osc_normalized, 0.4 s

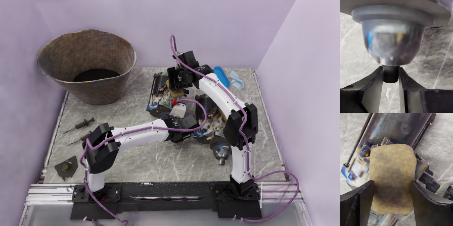R 458 -39 182, 55 36 -75, 38 -91 -17, 53. L 256 1 113, 67 11 -73, -9 -97 -23, 23. Camera -165 20 960, 52 -3 -86, -1 -100 3

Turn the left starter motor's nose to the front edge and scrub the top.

[0.048, 0.002, 0.055, 0.022, -0.063, -0.014, -0.85, 0.000, 0.000, -0.003, -0.007, -0.016, 0.002, 0.07]
